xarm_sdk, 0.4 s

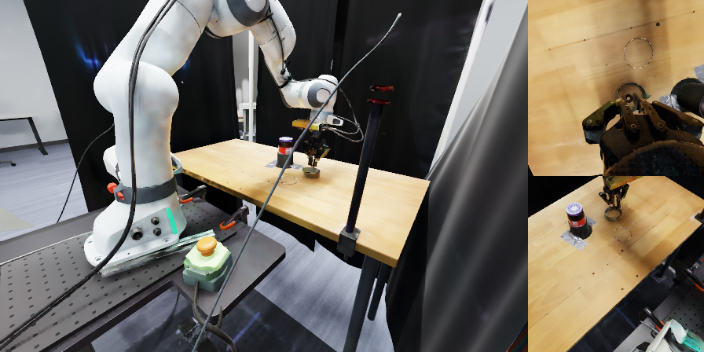R 628 -68 63, -17 0 -99, 17 98 -3, 19. Camera -164 -537 383, 66 64 -39, 69 -72 0
arm.set_servo_cartesian([628.2, -68.1, 63.4, -178.5, -9.4, 169.8])
arm.set_gripper_position(188)

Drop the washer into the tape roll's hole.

arm.set_servo_cartesian([636.5, -56.6, 47.0, -179.8, -9.7, 170.1])
arm.set_gripper_position(0)
